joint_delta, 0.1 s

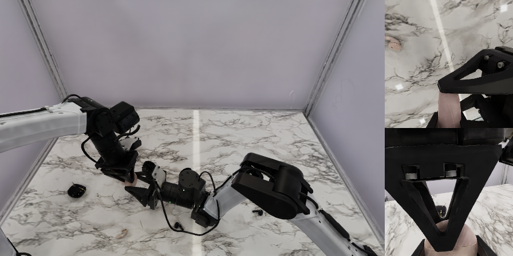R joints 63 144 76 73 -13 2, 254 163 96, 25 97 8, 97 -25 0, 49. L joints -36 99 79 -64 12 -23, 250 174 119, -3 -21 -98, -24 -95 21, 21. Camera -158 -6 673, 75 -1 -66, 0 -100 2

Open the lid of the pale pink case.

R502500498503500501489 L503498503495495504494
